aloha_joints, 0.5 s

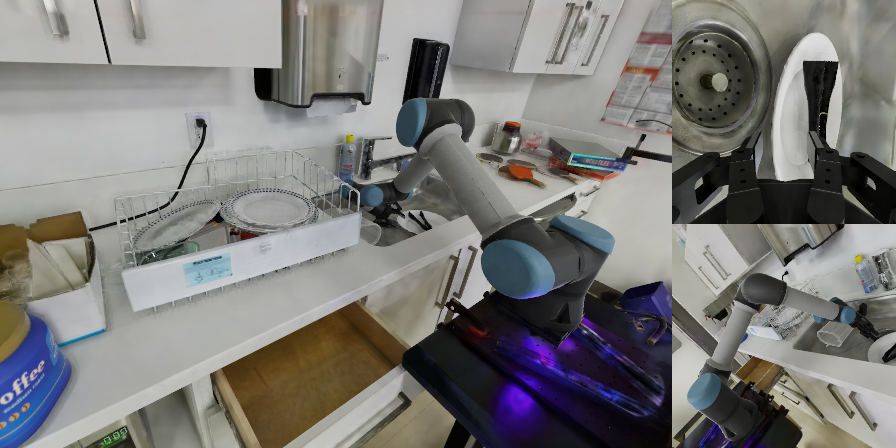R joints -192 -26 79 -125 -146 23, 638 -212 -105, -35 -77 -53, -23 -48 85, 40. Camera -134 773 538, 67 -56 -49, -61 -79 8
[-3.357, -0.453, 1.382, -2.174, -2.547, 0.398, 0.47]

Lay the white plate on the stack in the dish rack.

[-3.381, -0.446, 1.405, -2.231, -2.554, 0.361, 0.47]
